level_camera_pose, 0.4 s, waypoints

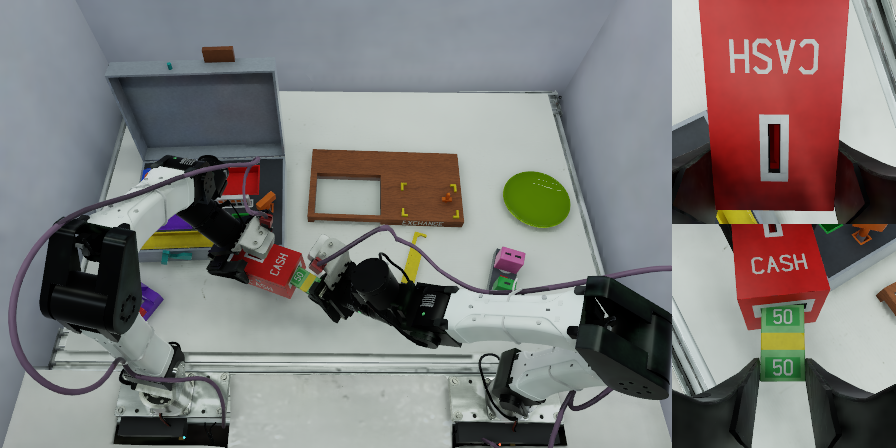R -29 829 334, -76 44 48, 52 -4 85, 35. L -155 858 397, 64 72 -26, -38 0 -93, 72. Camera 976, 0 87 49, 100 0 0
R493707333424544548552496585035 L461715349564572474462500407072

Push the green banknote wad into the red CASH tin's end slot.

R491706334424552539545499589022 L461714349564573474462500407059
